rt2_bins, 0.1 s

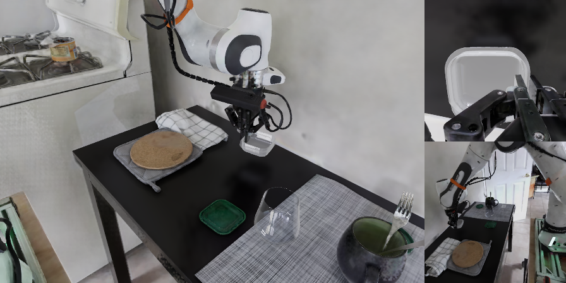R 657 56 60, 2 1 -100, -28 96 0, 8. Camera 98 -432 507, 56 63 -53, 75 -66 1

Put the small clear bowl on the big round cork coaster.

0 128 128 130 129 129 128 255
